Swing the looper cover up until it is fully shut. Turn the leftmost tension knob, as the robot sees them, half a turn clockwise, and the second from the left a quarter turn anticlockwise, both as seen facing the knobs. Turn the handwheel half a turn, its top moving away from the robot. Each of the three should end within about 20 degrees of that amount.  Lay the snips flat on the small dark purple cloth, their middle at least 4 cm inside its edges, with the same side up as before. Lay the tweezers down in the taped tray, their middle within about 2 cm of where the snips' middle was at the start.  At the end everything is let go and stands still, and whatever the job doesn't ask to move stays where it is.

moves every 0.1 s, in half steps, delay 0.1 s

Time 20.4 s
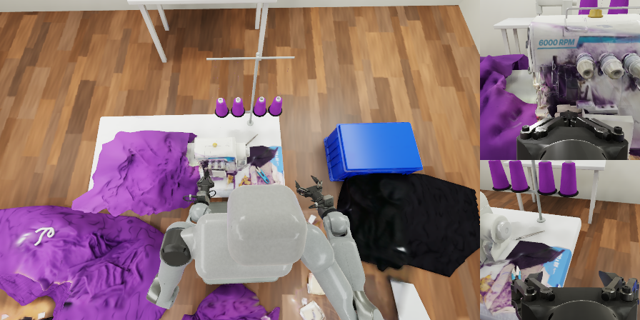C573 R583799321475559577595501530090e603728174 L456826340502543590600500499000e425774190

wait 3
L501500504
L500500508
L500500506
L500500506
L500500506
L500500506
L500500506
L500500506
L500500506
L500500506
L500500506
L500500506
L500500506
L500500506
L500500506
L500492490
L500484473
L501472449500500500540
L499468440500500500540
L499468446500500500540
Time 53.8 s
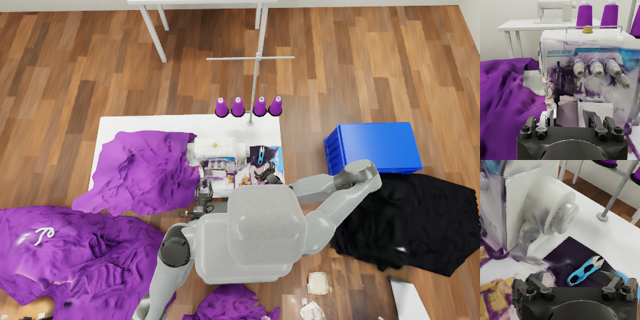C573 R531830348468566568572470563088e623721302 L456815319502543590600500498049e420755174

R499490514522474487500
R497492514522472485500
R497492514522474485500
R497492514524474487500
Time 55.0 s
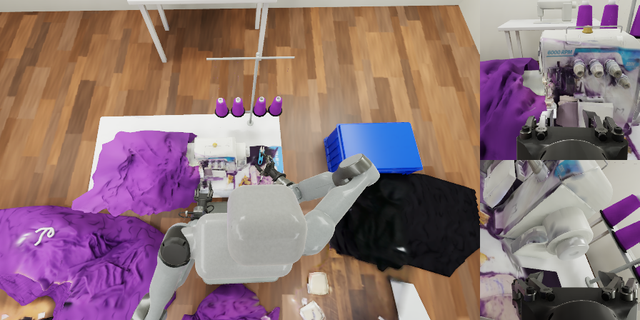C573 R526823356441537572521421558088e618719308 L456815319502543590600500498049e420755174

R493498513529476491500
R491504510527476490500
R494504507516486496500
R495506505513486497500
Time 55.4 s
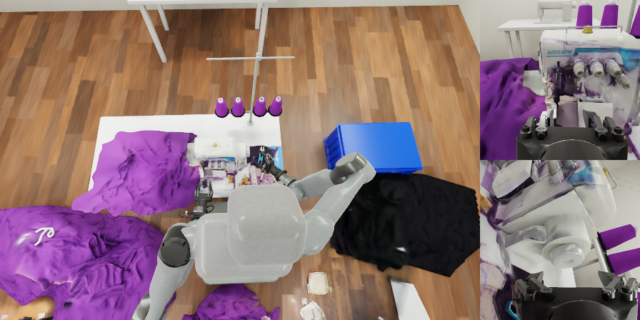C573 R524822359433527569510411545088e615721310 L456815319502543590600500498049e420755174

R491504504517484496500
R494506509518484494500
R491506504517484496500
R491506504517484496500
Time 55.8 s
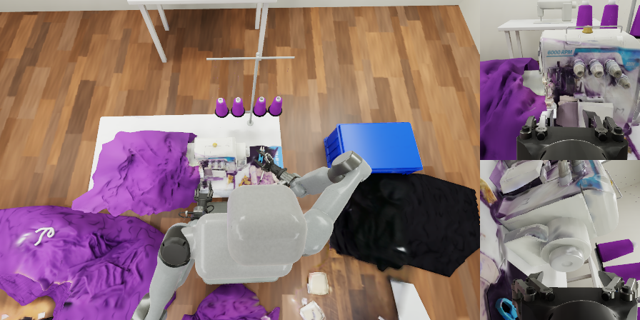C573 R522821361426520564503406533088e613723312 L456815319502543590600500498049e420755174

R489508503517482496500
R491506502511488499500
R498506501
R499504496
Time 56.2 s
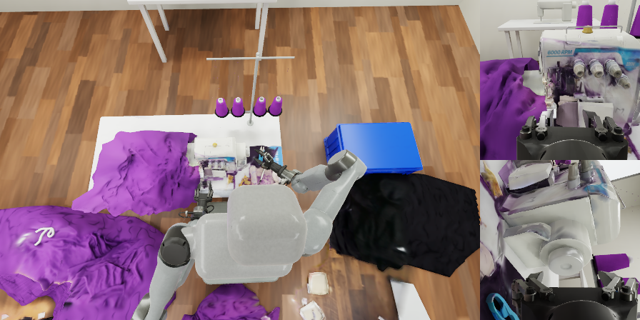C573 R521822361421516559499403526088e610724314 L456815319502543590600500498049e420755174

R499502496
R499502496
R499502496
hold
hold
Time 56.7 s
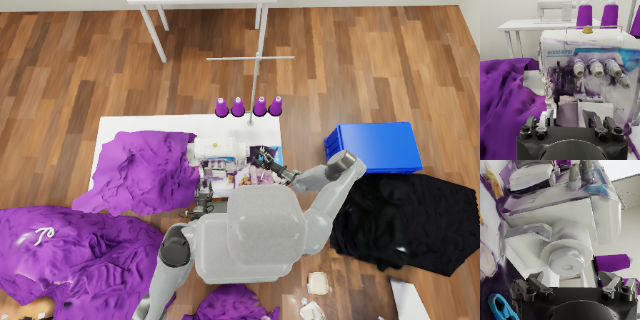C573 R521822361421516559499403526088e609725314 L456815319502543590600500498049e420755174

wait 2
R485506509
R475508516
R472508520
R477506517
R482506514
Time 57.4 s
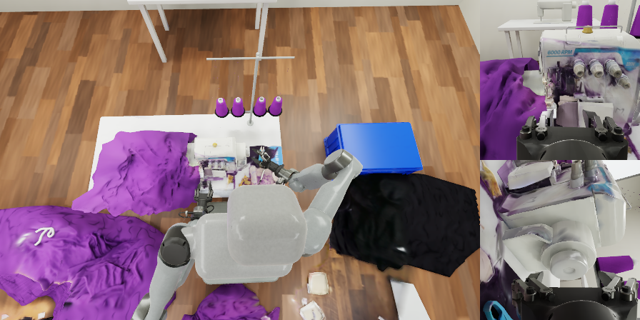C573 R517824364421517559499403526088e607726315 L456815319502543590600500498049e420755174

R489502510
R492502508
R492502508
R489502510
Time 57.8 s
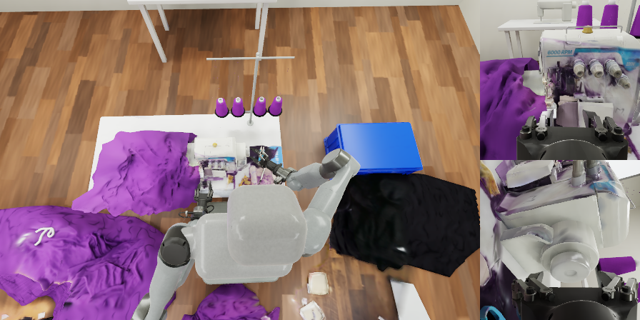C573 R515824365421516559499403526088e605727316 L456815319502543590600500498049e420755174

R489502510
R492502508
R494502509
R496502509
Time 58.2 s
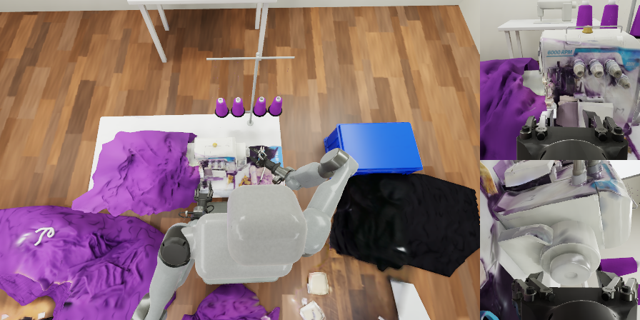C573 R513825366421516559499403526088e604728317 L456815319502543590600500498049e420755174

R497500505500500500494
R499500504500500500494
R500500502500502500488
R500500502500502500488
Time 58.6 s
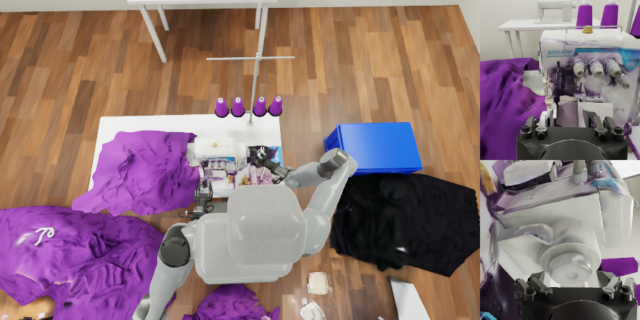C573 R513825367421516559499403526081e604728317 L456815319502543590600500498049e420755174

R500498502500500500488
R500500502500500500488
R501498502500500500488
R501498502500500500488
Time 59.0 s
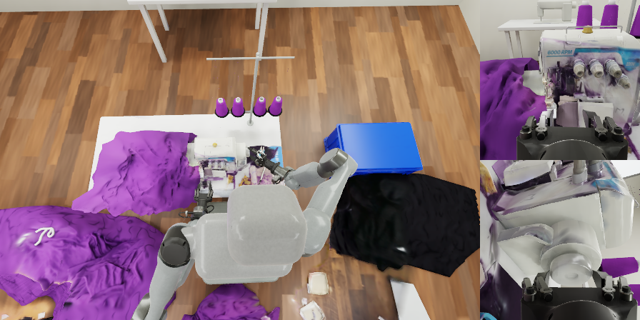C573 R512825367421516559500403526066e604728317 L456815319502543590600500498049e420755174

R501500502500500500488
R501500502500500500494
R502500500500500500494
R502500500500500498494
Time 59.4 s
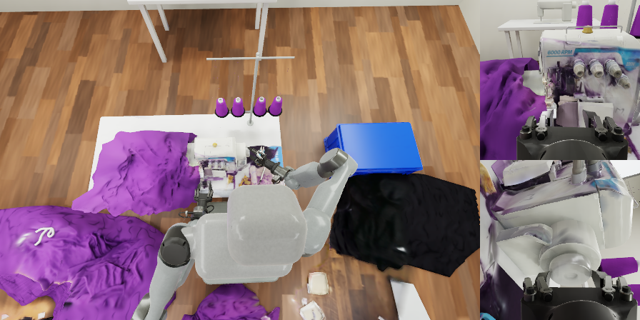C573 R512825367421516559500403526066e604728317 L456815319502543590600500498049e420755174

R500500500500500498504
hold
hold
R500498502496500501500
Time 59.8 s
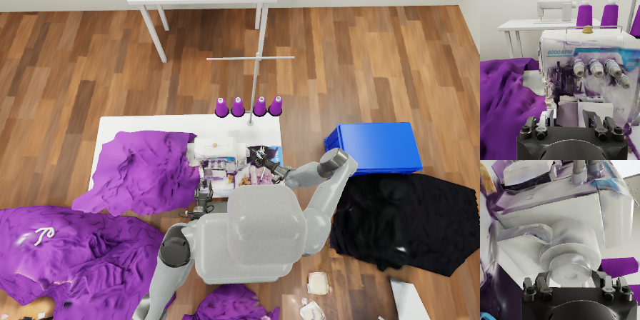C573 R512825367421517559499403526066e604727317 L456815319502543590600500498049e420755174

R500498502492500500500
R500496502485500500500
R500496502482500500500
R501496502475500500500
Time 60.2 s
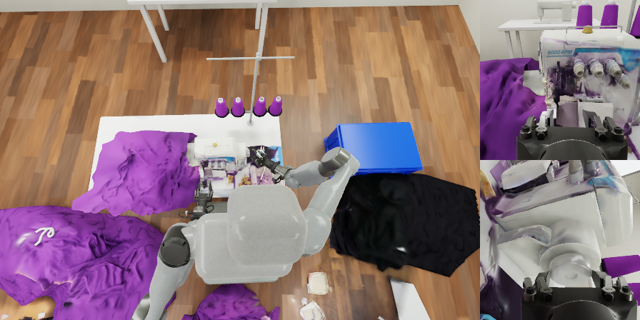C573 R512825367421522557499406535066e605724317 L456815319502543590600500498049e420755174

R501496502471500499500
R501496504469502499500
R501496504469502499500
R501496504469500499500
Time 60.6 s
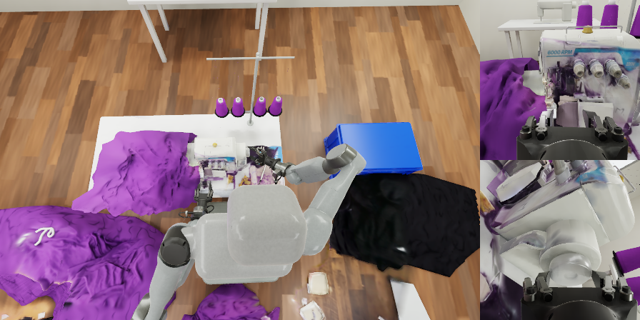C573 R512825366421535551498417555066e607716317 L456815319502543590600500498049e420755174

R501496504469500499500
R501496504471500499500
R501496504471500499500
R501498504471500499500
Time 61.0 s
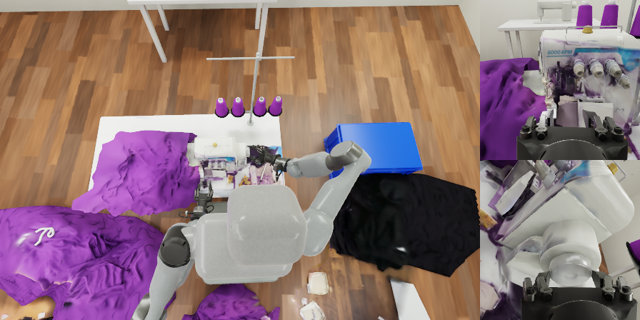C573 R512826366422546541498431573066e607708317 L456815319502543590600500498049e420755174

R501498504471500499500
R501498504471500499500
R501498504471500499500
R501500504471500499500
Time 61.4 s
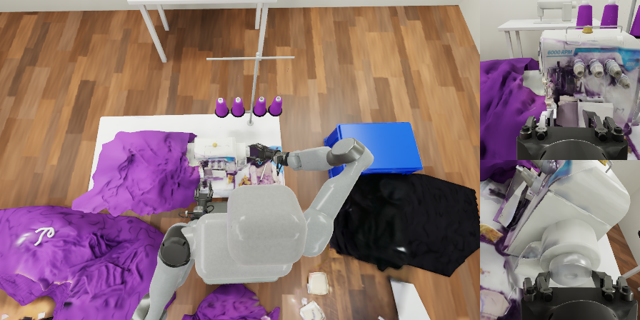C573 R512826366422556528497452587066e606703318 L456815319502543590600500498049e420755174

R501500504471500499500e502492499
R500500506469500499500e505500497
R502500507469500499500
R502500507471500499500
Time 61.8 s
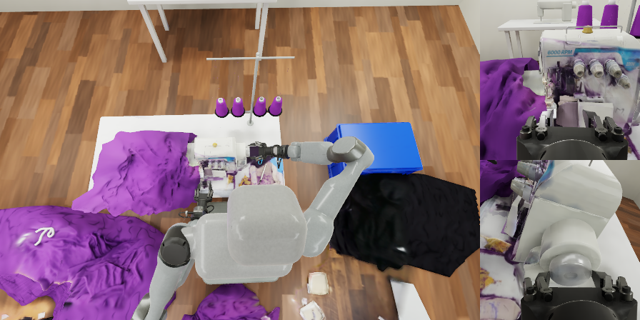C573 R512826366422561516497471596066e605702318 L456815319502543590600500498049e420755174

R500500506471500499500
R500502506472500497500e495514503
R500502506474500498500e497518503
R500500506471502499500
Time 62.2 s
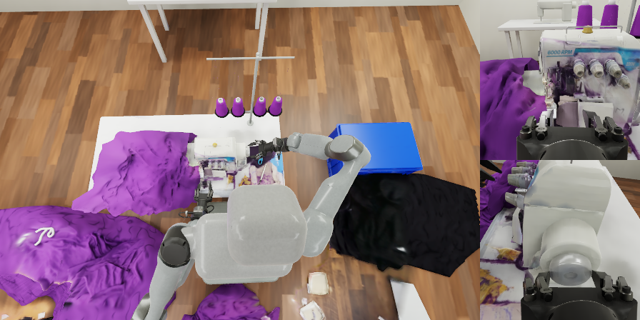C573 R512826365423564502496492600066e603703320 L456815319502543590600500498049e420755174

R500502506471502501500
R500502506471500499500
R501502504471500499500
R501502504476500498500
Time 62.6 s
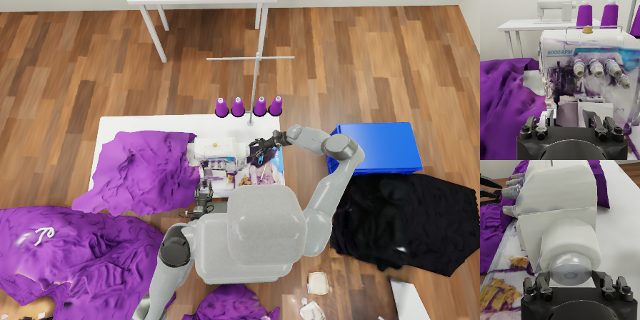C573 R512826365424563488497515599066e600707322 L456815319502543590600500498049e420755174

R500502502480500499500
R500502500485500500500
R500500498490500500500
hold
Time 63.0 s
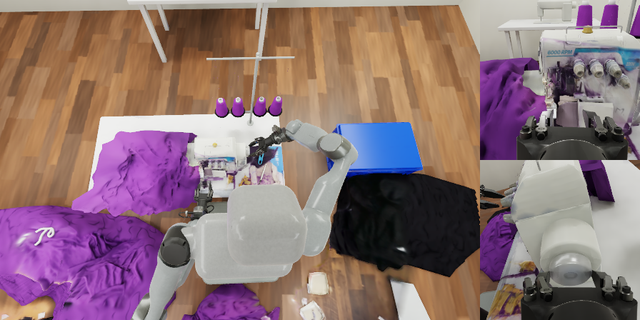C573 R512826365424562481497526596066e597710324 L456815319502543590600500498049e420755174

hold
hold
hold
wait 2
R500500500500500500524
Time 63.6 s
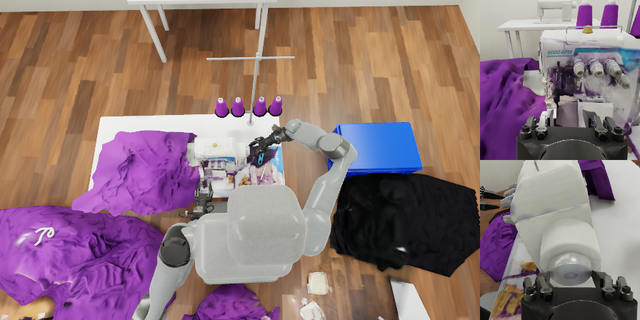C573 R512826365424562480497527596066e596710324 L456815319502543590600500498049e420755174

R500500500500500500524
R500500500500500500518
R500500500500500500505
hold
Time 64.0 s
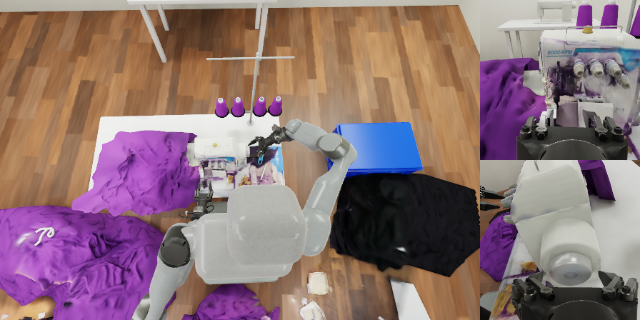C573 R513826365424562480497527596088e597710324 L456815319502543590600500498049e420755174

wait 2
R503498503508500500500
R507494504516500500500
R506492500529500501500
R502492500536500503500
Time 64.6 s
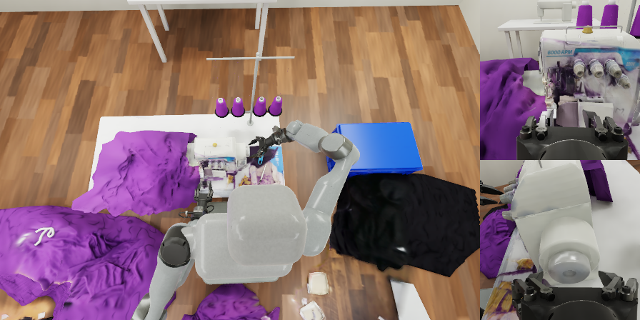C573 R514826366424564488497514599088e599707322 L456815319502543590600500498049e420755174

R500492492536500503500
R500494494537500501500
R498494493537500501500
R498494493536500503500
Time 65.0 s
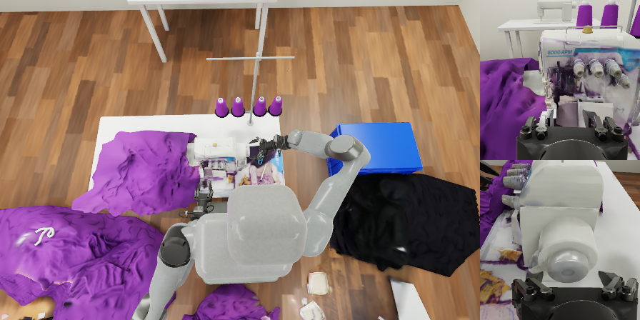C573 R513826367424564509497482598088e606702318 L456815319502543590600500498049e420755174

R500496492536500503500e533504477
R500498492536500503500e535512476
R500498494536500503500
R498500491536500503500
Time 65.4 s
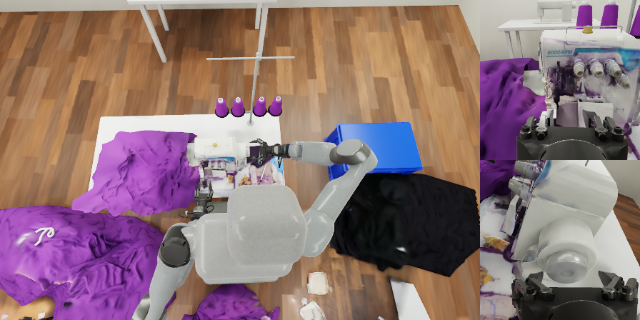C573 R514825367423559524497458591088e610703315 L456815319502543590600500498049e420755174

R498502491536500503500
R500506490535500500500
R500506490535500500500
R499506489534500502500
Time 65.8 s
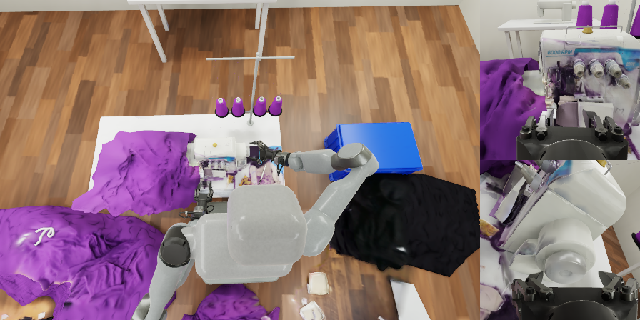C573 R513824368422548540497434575088e613709313 L456815319502543590600500498049e420755174

R499508489534500502500
R499506489536500503500
R500506492537500501500
R500510492535500500500
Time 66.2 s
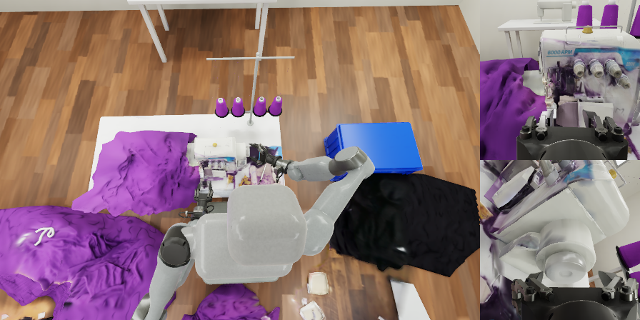C573 R514824367422533553498414551088e612718313 L456815319502543590600500498049e420755174

R495508495537500501500
R495508495537500501500
R491510494529498501500
R488510499518498500500
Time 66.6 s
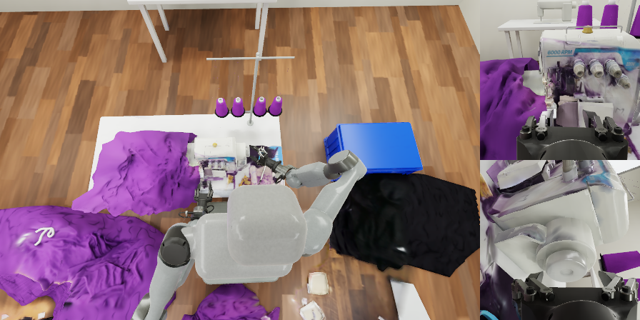C573 R514824367422520559499405530088e610726313 L456815319502543590600500498049e420755174

R489506501510500500500
R492502500504500501494
R496500499500500500494
R498498500500500500488
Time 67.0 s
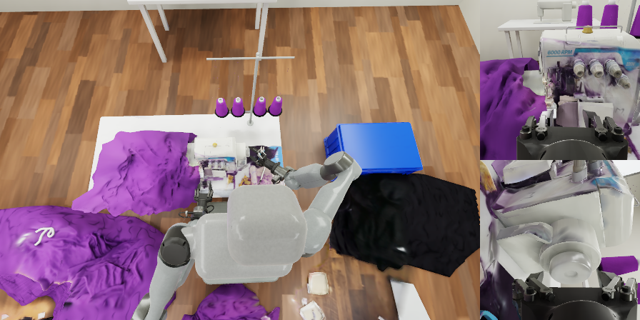C573 R513825367422517560499403526084e608730314 L456815319502543590600500498049e420755174

R498498500500500502488
R498498501501500502488
R498500501500500500488
R499502498500500500488
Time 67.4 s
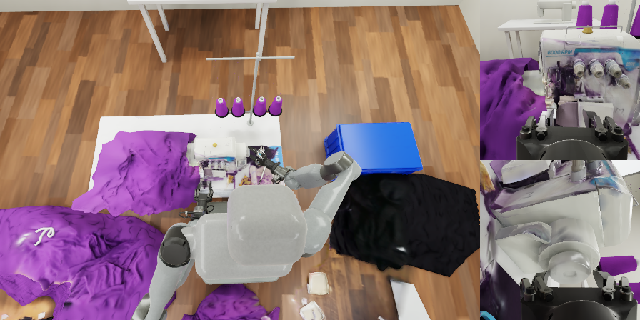C573 R513825367422517560499403526068e608730314 L456815319502543590600500498049e420755174

R498498500500500500488
R500498500500500500488
R500498500500500500494
R500498500500500500494
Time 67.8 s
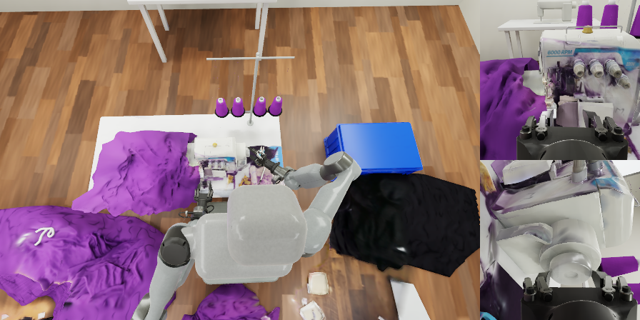C573 R512825367422517560499404526066e608730314 L456815319502543590600500498049e420755174

R500498500500500500494
R500498500500500500504
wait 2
R500498500496500501500
R500496502492500500500
R500496502485500500500
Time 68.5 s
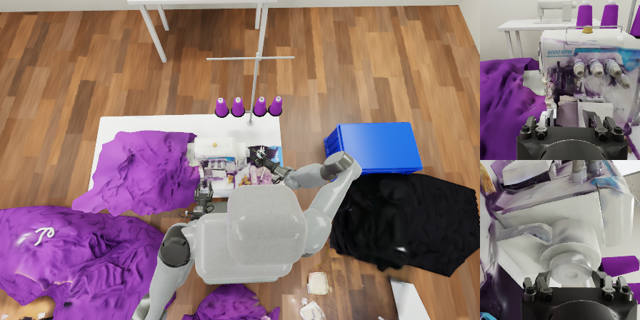C573 R512825367422519559499404529066e609728314 L456815319502543590600500498049e420755174

R500494502482500500500
R500494502475500500500
R500494502471500499500
R499494504469500500500
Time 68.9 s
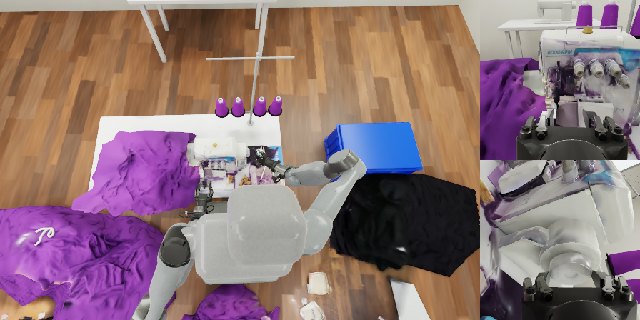C573 R512825367422530555498411545066e611722314 L456815319502543590600500498049e420755174

R499494504469500500500
R501496504471500501500
R501496504471500499500
R501496504469500499500
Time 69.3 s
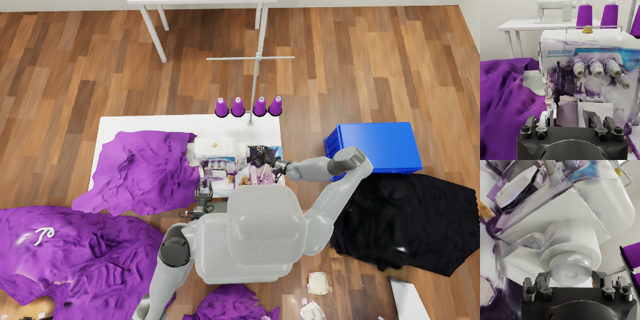C573 R512826366422541547498423564066e612714313 L456815319502543590600500498049e420755174

R501496504469500499500
R500496506471500499500
R500498506471500499500
R500498506469500499500
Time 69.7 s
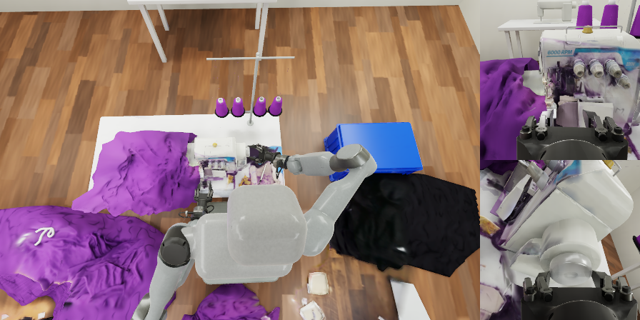C573 R512826366422551536497440580066e612708314 L456815319502543590600500498049e420755174

R500498506469500499500
R500498506471500499500
R500500506471500499500
R500500506471500499500
